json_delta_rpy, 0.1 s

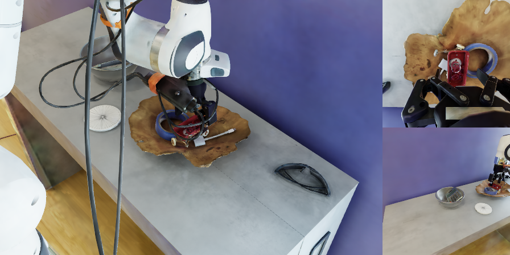R 523 89 62, -1 0 -100, 7 100 0, 88. Camera -42 -422 788, 53 48 -70, 67 -74 0

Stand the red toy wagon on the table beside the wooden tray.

{"arm": {"position": {"x": 0.1, "y": -0.1, "z": -2.7}}}
